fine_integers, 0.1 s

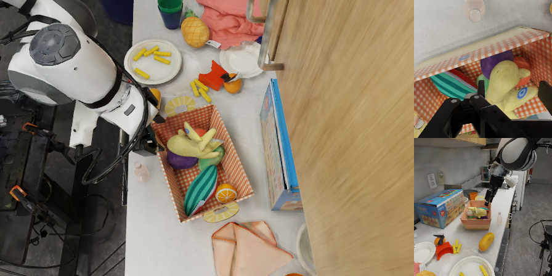R 566 -58 164, 30 8 -95, 1 100 9, 65. Camera 662 -425 848, 1 46 -89, 100 -3 0
56631,-5764,16358,370,28312,1181,6534

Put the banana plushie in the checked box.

51078,-6314,19421,1994,28548,-1762,8512
